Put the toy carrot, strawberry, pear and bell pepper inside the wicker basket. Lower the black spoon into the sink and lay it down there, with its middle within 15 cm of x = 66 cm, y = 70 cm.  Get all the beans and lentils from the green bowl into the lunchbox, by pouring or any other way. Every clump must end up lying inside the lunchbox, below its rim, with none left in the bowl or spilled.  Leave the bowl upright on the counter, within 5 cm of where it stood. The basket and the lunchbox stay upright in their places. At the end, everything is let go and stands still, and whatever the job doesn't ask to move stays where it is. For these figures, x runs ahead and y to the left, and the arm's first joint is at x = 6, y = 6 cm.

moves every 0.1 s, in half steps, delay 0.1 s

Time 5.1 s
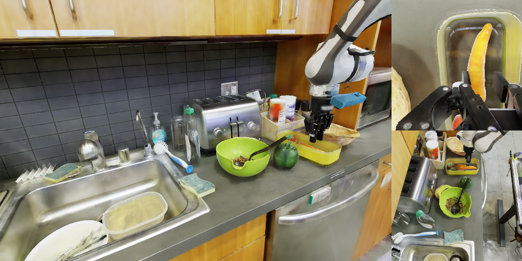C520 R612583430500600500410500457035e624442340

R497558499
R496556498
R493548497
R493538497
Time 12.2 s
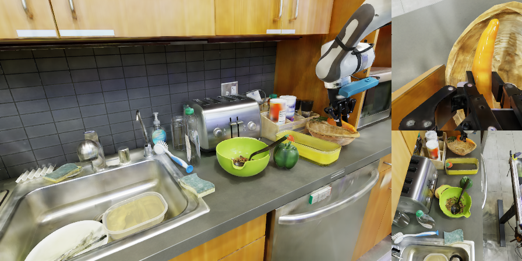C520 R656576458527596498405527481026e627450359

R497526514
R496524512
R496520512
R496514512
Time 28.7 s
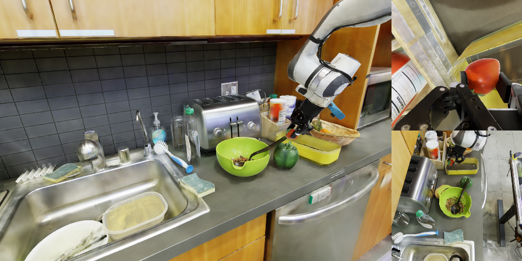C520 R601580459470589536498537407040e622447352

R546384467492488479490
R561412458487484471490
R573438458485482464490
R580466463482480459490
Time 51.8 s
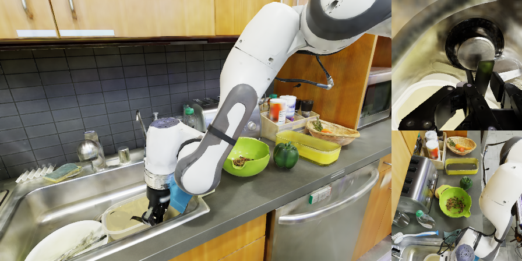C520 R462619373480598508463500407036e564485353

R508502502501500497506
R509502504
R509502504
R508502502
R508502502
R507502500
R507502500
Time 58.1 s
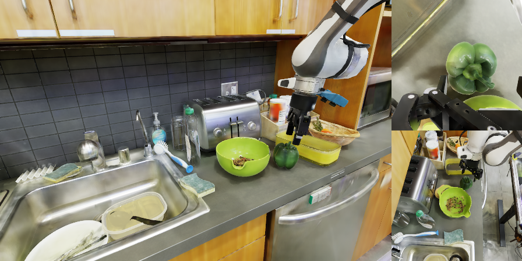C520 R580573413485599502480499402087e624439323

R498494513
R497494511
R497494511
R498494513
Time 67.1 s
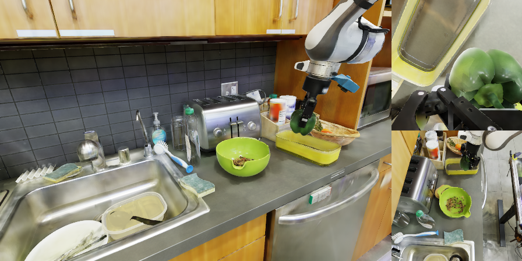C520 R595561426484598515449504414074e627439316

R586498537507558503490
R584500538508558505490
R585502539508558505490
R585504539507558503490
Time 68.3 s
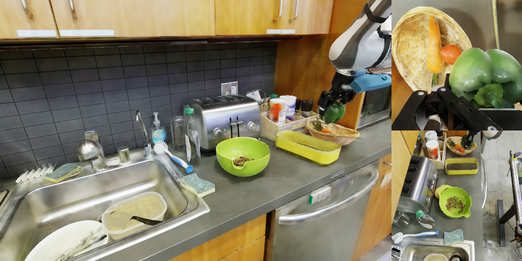C520 R633559446501594535402507482074e628439325

R577508554506556506490
R580512554508558505490
R580516554508558505490
R577526554508556505490
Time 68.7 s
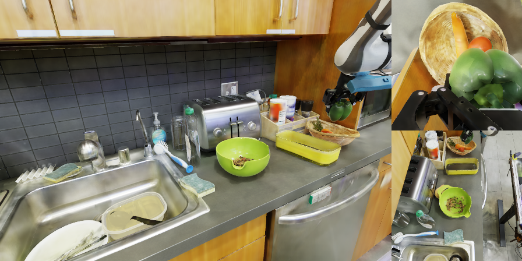C520 R646559453509592537401505510074e629440332

R575532553506554506490
R550528540505540504490
R541536533505532504490
R536538528504528502490
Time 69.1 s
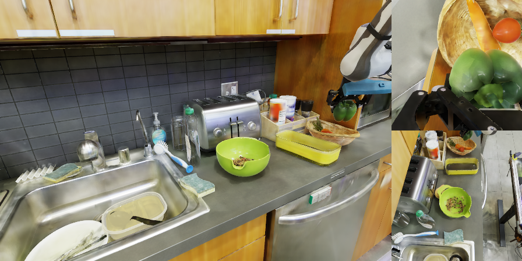C520 R654563459515592537405503531074e632442340

R530534519502522503490
R525536515501516502490
R518534510501512502490
R513532506503508501490
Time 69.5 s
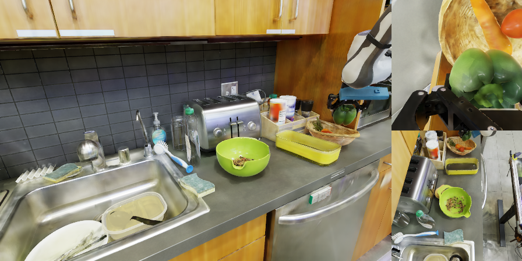C520 R657569461518591536408502539074e633444346

R509526504500506500490
R507522503
R504520502
R504518502
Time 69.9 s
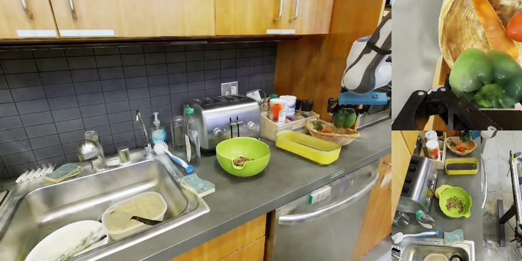C520 R658573461518592536408502540074e634446349

R504520502
R504518502
R503512501
R503506501
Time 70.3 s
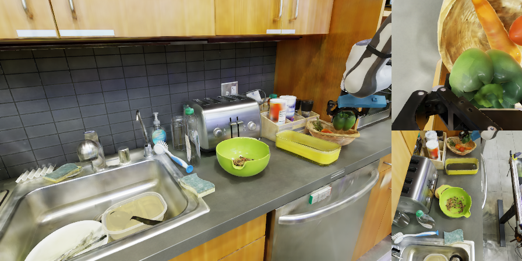C520 R658575461518592536408502540074e635447351

hold
hold
hold
hold
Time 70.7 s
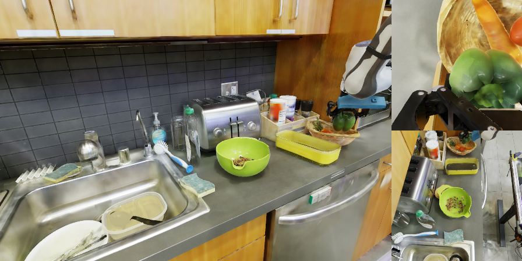C520 R658576462518591536409502541074e635447351

hold
hold
hold
R500500500500500500514
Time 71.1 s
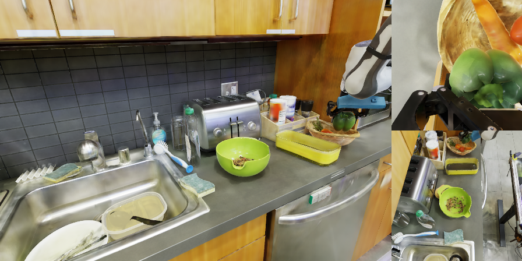C520 R658576462518591536409502541074e635447351

R500500500500500500513
R500500500500500500513
R500500500500500500508
hold
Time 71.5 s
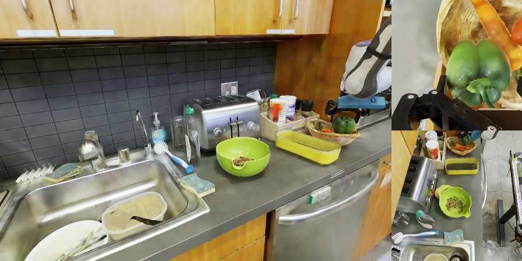C520 R658576462518591536409502541087e635447351

hold
hold
hold
hold
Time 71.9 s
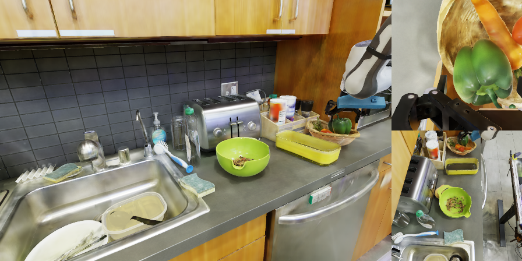C520 R658576462518591536409502541087e635447351

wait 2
R497488495
R496476490
R491454482
R487434471
R480422460
R476418449
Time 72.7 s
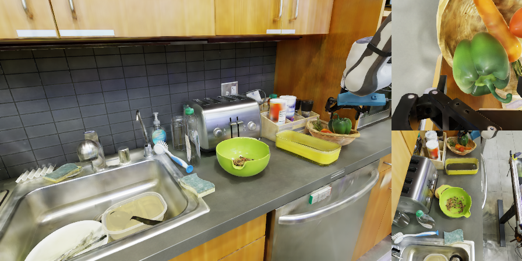C520 R658570462519591538409501542087e634445347

R465430439495498503500
R455444434494496506500
R435462425495492510460
R420474420495490515460
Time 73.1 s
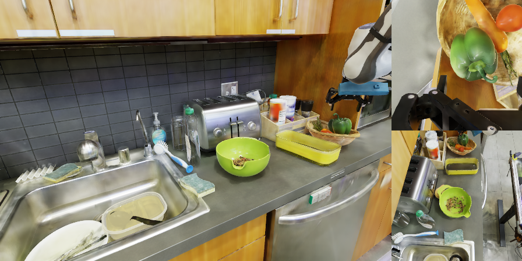C520 R654561458517591539409499542084e631442338

R433484428496492512460
R430490428494492513466
R425494427494490513476
R416496425495490515485
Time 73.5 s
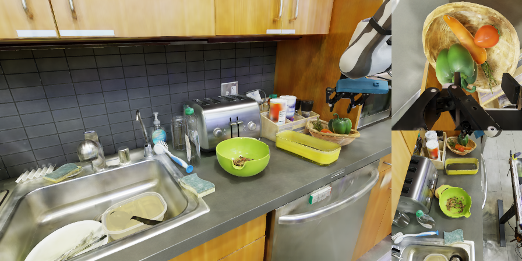C520 R644559452510592539408494540045e629440330

R410498421496490516495
R409498420496490516500
R411500419497490518500
R436498434497492514500
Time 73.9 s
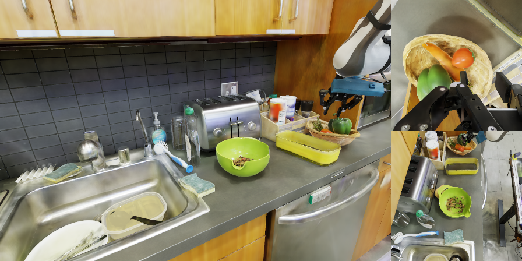C520 R630560444502592538408487537040e628439324

R437498435498494513500
R435500436499496510500
R423502432499498510500
R437500443501500509500
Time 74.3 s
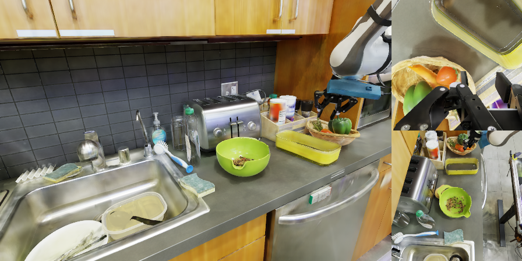C520 R621561438497593537408483535040e628439318

R431500441501504509500
R429500441502508508500
R419502437501512506500
R436500445503510505500
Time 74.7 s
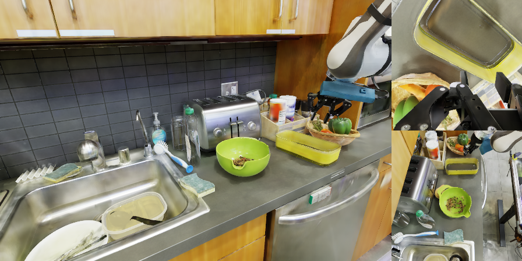C520 R610561432494593537409480537040e627439313

R438500444502512503500
R441502445503516501500
R433502440503518501500
R452502452503514498500
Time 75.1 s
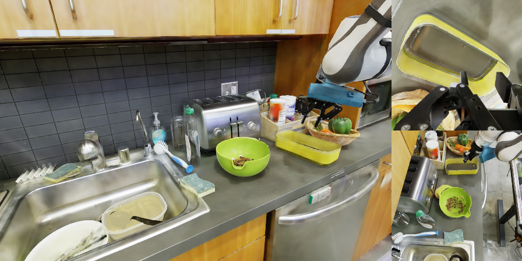C520 R598562425494593538412478542040e624439309

R455502450502516496500
R457504449503520493500
R448506445502524492500
R465506454502520492500
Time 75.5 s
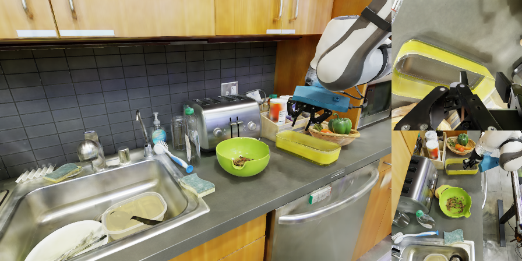C520 R587562419497592539416476549040e620440304

R465506451500522488500
R465504451499526487500
R454506448498530485500
R464500461499524487500e450522449
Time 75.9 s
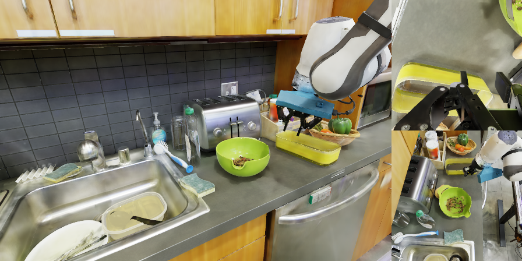C520 R577564412503592539421478557040e615442299

R461500463501526486500e447524452
R458500462501530486500
R445504456500536484500
R460502466499528487500
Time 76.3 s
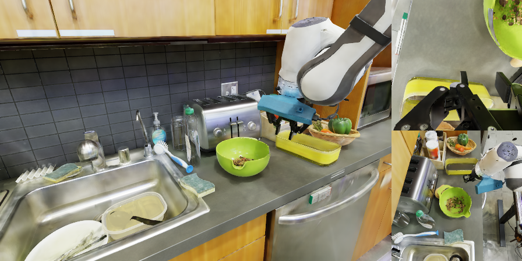C520 R568564406512591538428482567040e609444294

R456502466499530487500
R455504464498532485500
R448506461498534485500
R438508456497538483500
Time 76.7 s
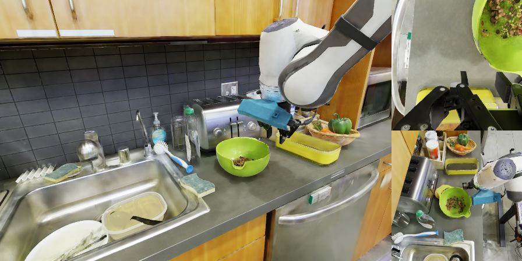C520 R559564400522591536437484576040e603447292

R432508455496540482500
R440508459496536482500
R441508461494534483500
R446508465495532484500
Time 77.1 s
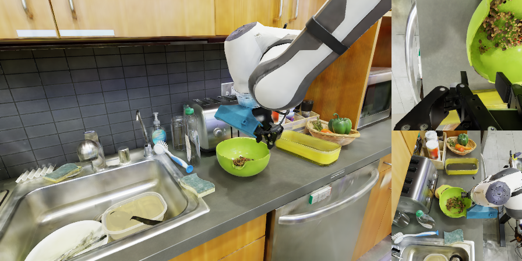C520 R549565394534588532450488586040e595449294

R452508468493530485500
R461508470493526488500
R469508472493524488500
R474510473492520491500
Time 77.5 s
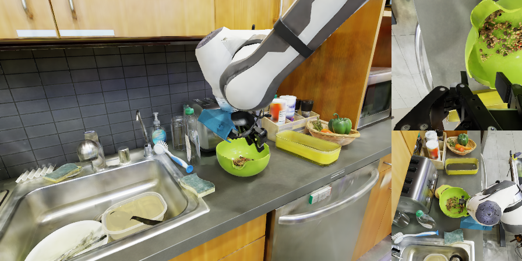C520 R542565391542586528460490591040e589451296

R479512473492518491500
R483512475493516493500
R484512474493514493500
R485514476493514493500
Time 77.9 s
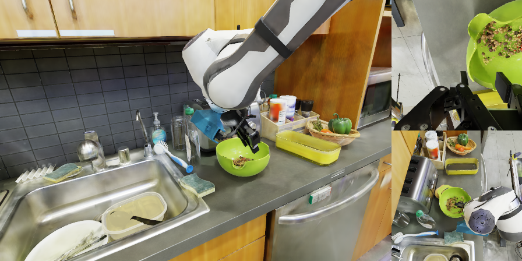C520 R538565389545586525466491594040e585453297

R485514476493514493500
R489514478493510493500
R494514483493508493500
R498514482494506494500
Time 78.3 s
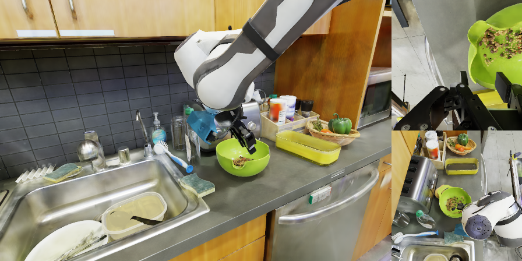C520 R536564388548585523469491595040e582455297

R501516483492506495500
R501516483492506495500
R501516483491504496500
R500512488493502497500
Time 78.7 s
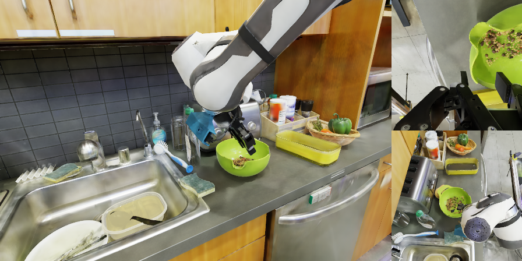C520 R536565387549584521471493596040e581456297

R500508493
R501504497
hold
hold
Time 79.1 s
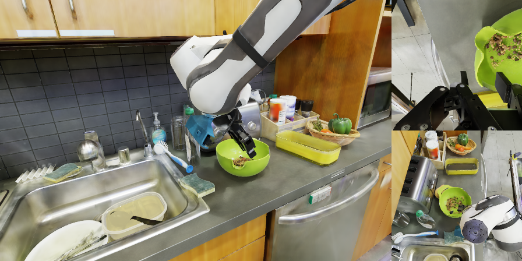C520 R536567386550584520472494596040e580457297

hold
hold
hold
R510516505
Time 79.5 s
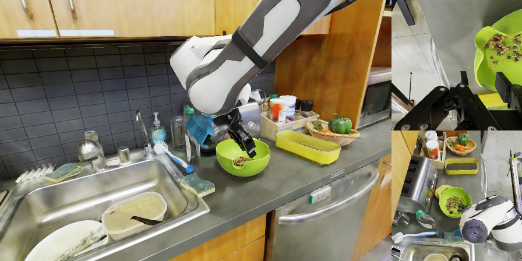C520 R537567386550584520471495596040e579458297

R521532511
R530548515
R535562519
R536568520
R536568520
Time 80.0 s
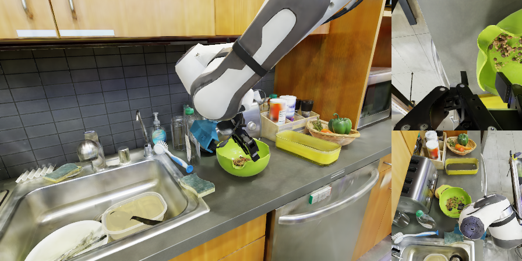C520 R541573388551584518472497596040e578459298

R529560517
R525550515
R515534509
R507522507
